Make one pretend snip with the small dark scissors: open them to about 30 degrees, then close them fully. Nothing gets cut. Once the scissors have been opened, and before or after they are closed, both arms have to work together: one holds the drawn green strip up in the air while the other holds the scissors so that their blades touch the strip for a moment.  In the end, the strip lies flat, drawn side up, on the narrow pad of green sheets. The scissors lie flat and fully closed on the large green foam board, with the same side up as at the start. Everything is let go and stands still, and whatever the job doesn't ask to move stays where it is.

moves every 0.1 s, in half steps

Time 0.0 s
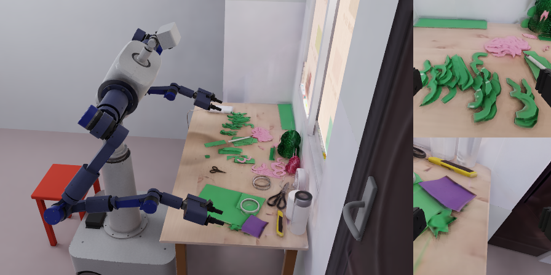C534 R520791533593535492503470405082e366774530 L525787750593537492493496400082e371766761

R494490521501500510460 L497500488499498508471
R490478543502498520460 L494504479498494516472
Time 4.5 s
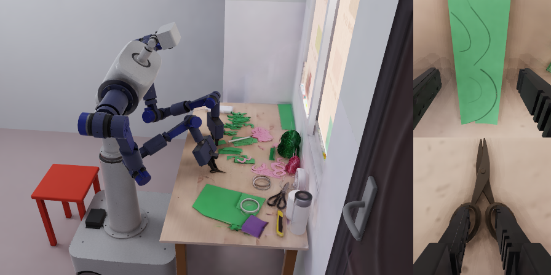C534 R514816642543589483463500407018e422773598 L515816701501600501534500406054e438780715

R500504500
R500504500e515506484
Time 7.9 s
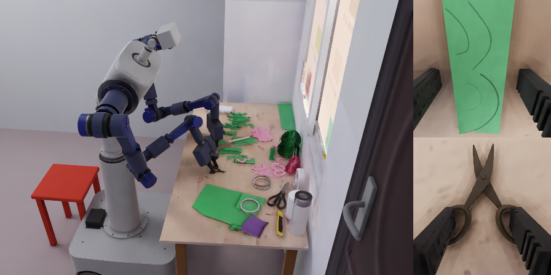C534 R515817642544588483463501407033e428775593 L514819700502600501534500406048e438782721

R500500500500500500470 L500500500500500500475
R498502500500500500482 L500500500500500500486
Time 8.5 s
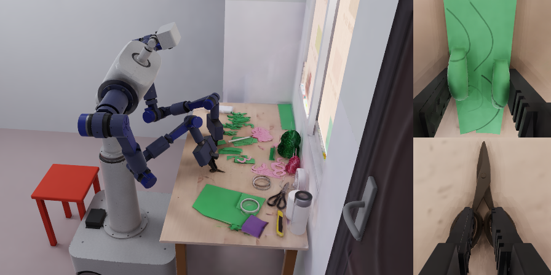C534 R515817642544588484463501407012e427775593 L514819700502600501534500406034e438782721

R500482502500494500500 L496478502500502500500
R500464502500486500500 L491458507500506500500
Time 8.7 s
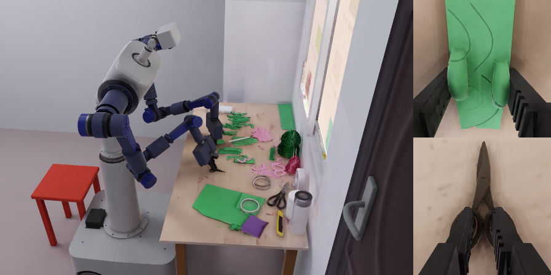C534 R514815642543589485466500406012e428775592 L513816701501600501533500406034e439781721

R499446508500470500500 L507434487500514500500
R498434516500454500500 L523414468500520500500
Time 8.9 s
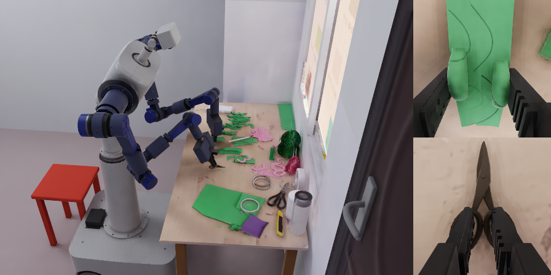C534 R514811643544589489475500403012e428775591 L513811701501600501529501404034e441781720

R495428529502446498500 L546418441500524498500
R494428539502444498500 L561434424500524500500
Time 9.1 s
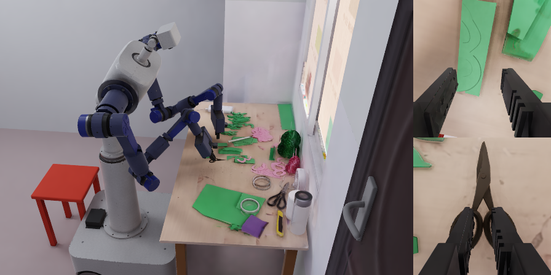C534 R513801647546589501501501400012e431776588 L519801693501600501519501402031e452777715

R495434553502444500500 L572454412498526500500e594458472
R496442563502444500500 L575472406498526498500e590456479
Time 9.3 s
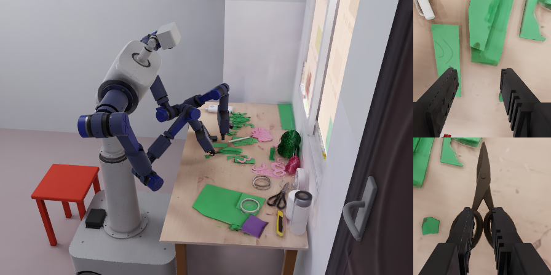C534 R513795653544589511522501403012e435775587 L527797683501600500509500400030e460773712

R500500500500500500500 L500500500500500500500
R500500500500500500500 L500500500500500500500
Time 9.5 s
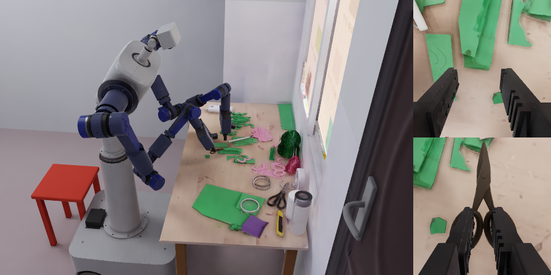C534 R513795653544589511523501403012e436775587 L527797683501600500508500400030e463772712

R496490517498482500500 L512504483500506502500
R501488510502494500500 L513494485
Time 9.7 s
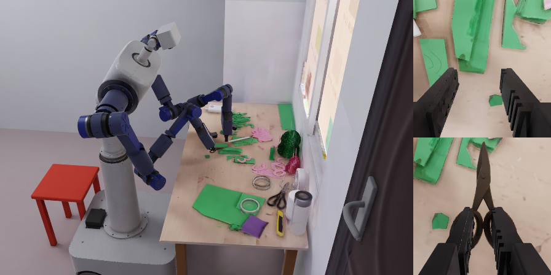C534 R513794654544589513528501404012e437775586 L529796680502600499506499400030e464771712

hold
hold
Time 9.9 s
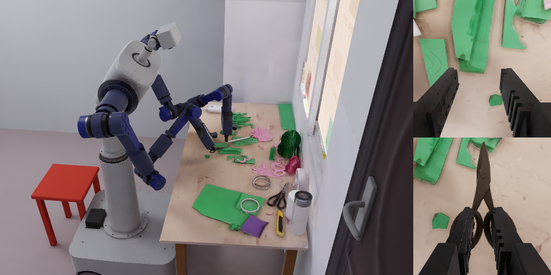C534 R513794654544589513528501404012e437775586 L529796680502600499506499400029e464771712

hold
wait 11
R488500481 L484516524500500500524
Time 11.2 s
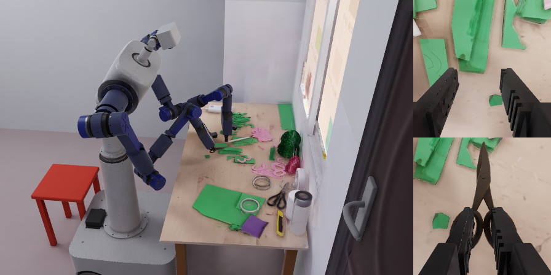C534 R513793654544589514528501404012e437775586 L528797681502600499506499400035e463772713

R474500462 L467532548500502500524
R481504472 L452546565502502500513
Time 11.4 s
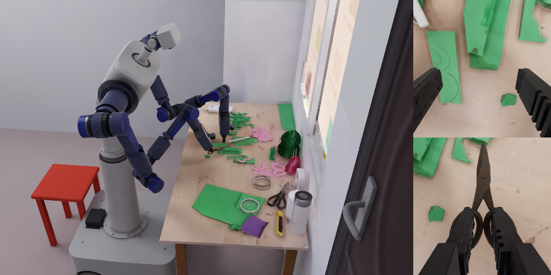C534 R510793650544589514527502404012e435777584 L525801687502600499505499400053e458775717

R495504492 L445552572
L455542557500502500500
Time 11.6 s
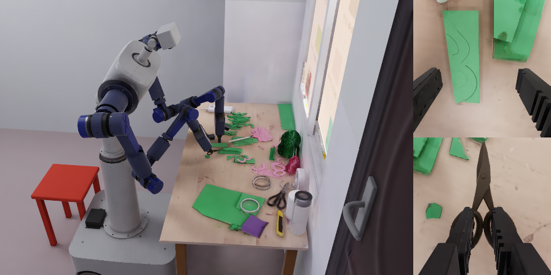C534 R510793650544589514527502404012e435777583 L519806694502600500505500400053e452779722

L470528539
L488514517
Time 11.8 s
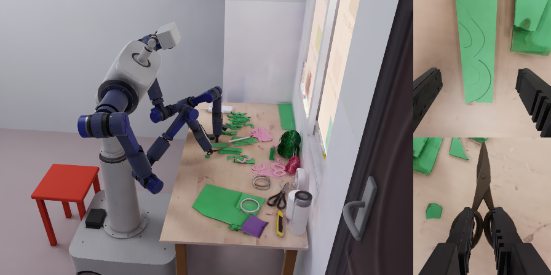C534 R510793650544589514527502404012e435777583 L517808697502600500504500400053e449781724

L496506504
hold
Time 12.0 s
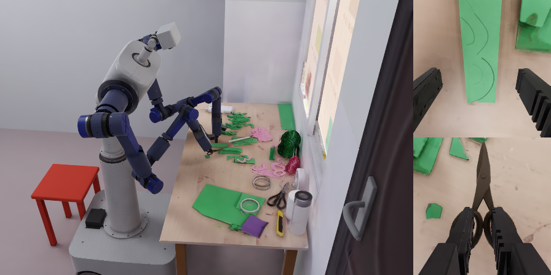C534 R510793650544589514527502404012e435777583 L516809698502600500504500400053e448781725

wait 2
L498520500
L498540500502498500500
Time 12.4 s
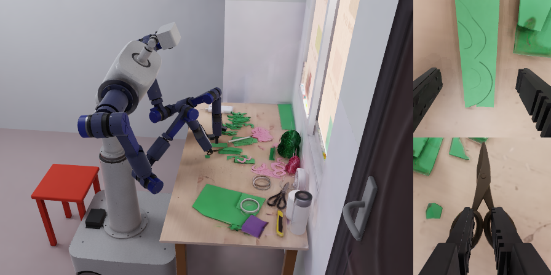C534 R510793650544589514527502404012e435777583 L517811697502600500504499400053e447781725

L498540500
L498534500
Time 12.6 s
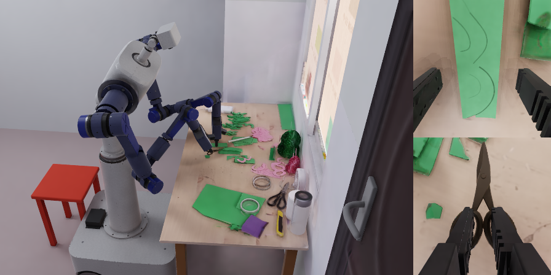C534 R510793650544589514527502404012e435777583 L517815697502600500505500400053e445782726

L498518502
L500504502
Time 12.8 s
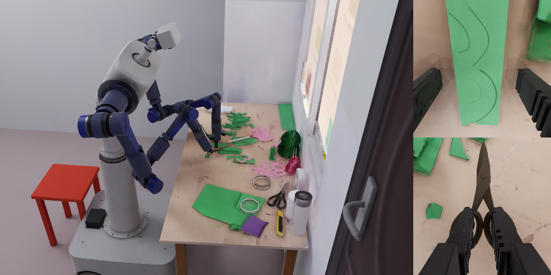C534 R510793650544589514527502404012e435777583 L516817697502600500505500400053e445782727

hold
hold
L498504500498498502500
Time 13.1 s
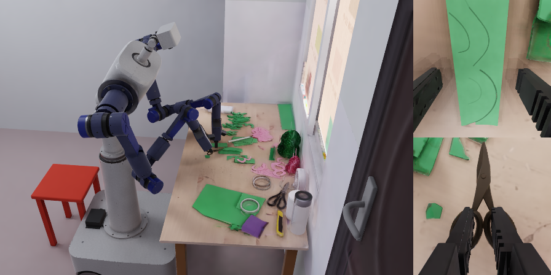C534 R510793650544589514527502404012e435777583 L516817697502600500505500400053e445782727

L498506500
L500506502
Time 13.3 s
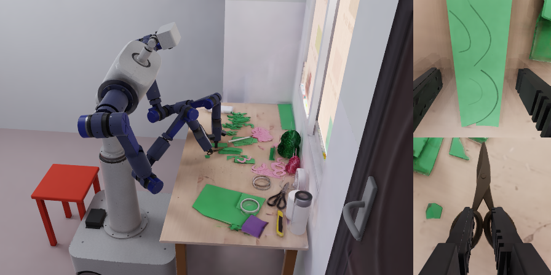C534 R510793650544589514527502404012e435777583 L516817697501600500505500400053e444782727

L500506502500498500500
L500504500
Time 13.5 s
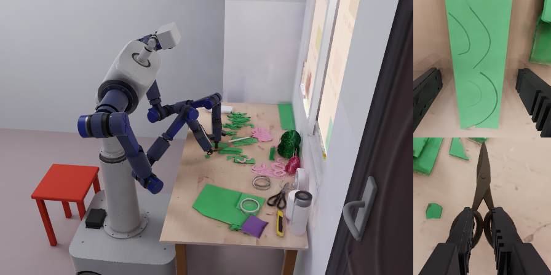C534 R510793650544589514527502404012e435777583 L516817697501600500506500400053e444782727

L500504500
L500504500
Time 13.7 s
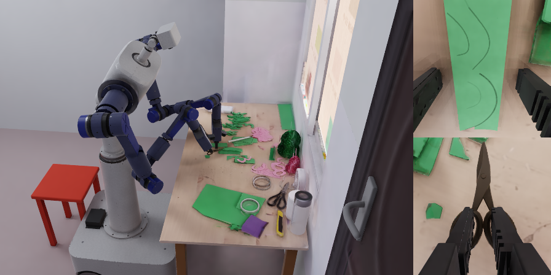C534 R510793650544589514527502404012e435777583 L516818697501600500506500400053e444782727

L500504500
L500504500
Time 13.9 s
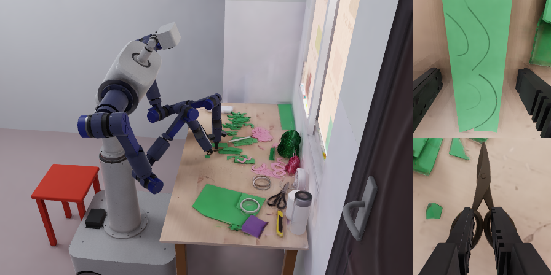C534 R510793650544589514527502404012e435777583 L516818697501600500506500400053e444782727

L500504500
L500504500
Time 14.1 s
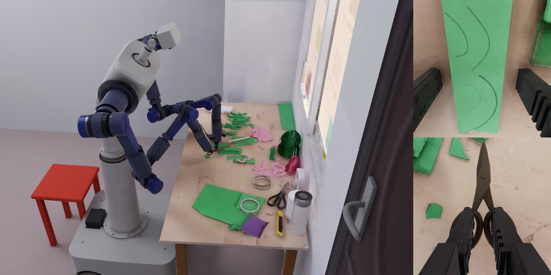C534 R510793650544589514527502404012e435777583 L516818697501600500506500400053e444782727

L500500500
L500500500
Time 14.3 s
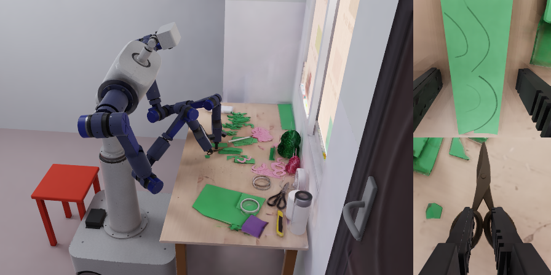C534 R510793650544589514527502404012e435777583 L517819697502600500506499400053e444782727

hold
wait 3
L500502500500500500476
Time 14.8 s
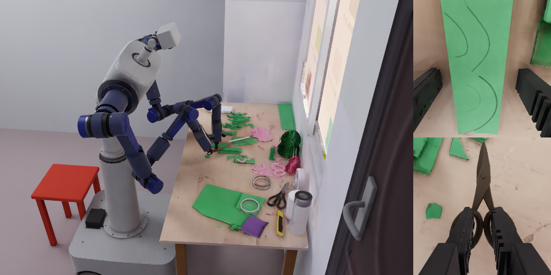C534 R510793650544589514527502404012e435777583 L517819697502600500506499400053e444782727

L500500500500500500476
L500500500500500500486
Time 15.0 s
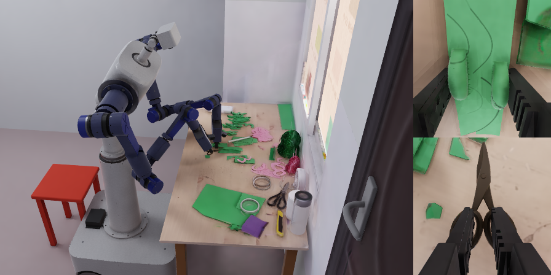C534 R510793650544589514527502404012e435777583 L517819697502600499506499400034e444782727

L500500502500500500494
L500500500500500500495
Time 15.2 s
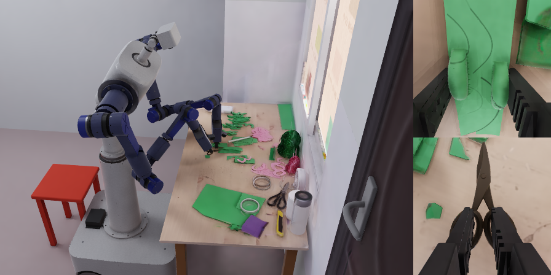C534 R510793650544589514527502404012e435777583 L517819697502600499506499400034e444782727

L500500500500500500495
L500500500500500500505
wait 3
R500496502 L498496500
R499492506500498500500 L496490500
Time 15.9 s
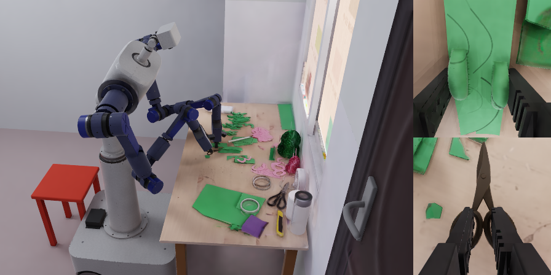C534 R510793650543589514528501404012e435777583 L516818697501600500506500400034e444782727

R499488514500492498500 L492480499
R502488520500490498500 L490470499
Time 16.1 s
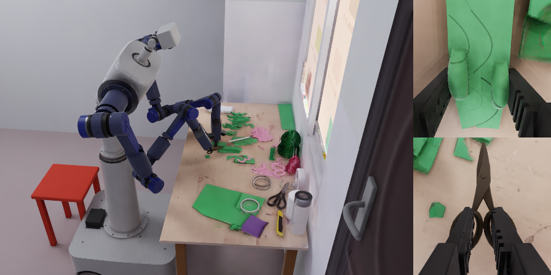C534 R510792651543589515531501405012e436776584 L515816698501600500506500400034e444782726

R504490524500490500500 L503442486500504500500
R505490528500488500500 L517418472
